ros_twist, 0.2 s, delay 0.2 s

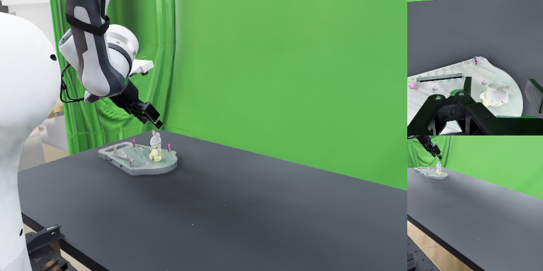R 571 389 140, 66 -3 -75, -5 -100 0, 64. Camera -62 -397 418, 70 64 -30, 67 -74 0

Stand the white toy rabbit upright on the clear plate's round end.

twist: {linear: {x: -0.002, y: -0.003, z: 0.002}, angular: {x: 0.00, y: 0.00, z: 0.00}}
gripper: {position: 0.064}
